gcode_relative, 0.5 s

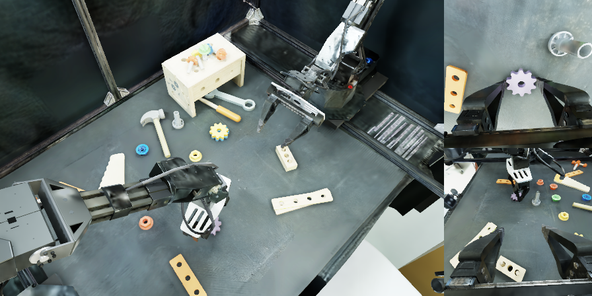R -25 -170 122, -8 91 -40, 100 8 -1, 63. L -47 60 13, 6 3 -100, 32 -95 -1, 51. Camera -273 230 765, 40 -38 -84, -69 -73 0

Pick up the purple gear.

T2 G91 G1 X3.7 Y-7.3 Z52.1 A-0.3 B-0.4 C1.3 S10.2
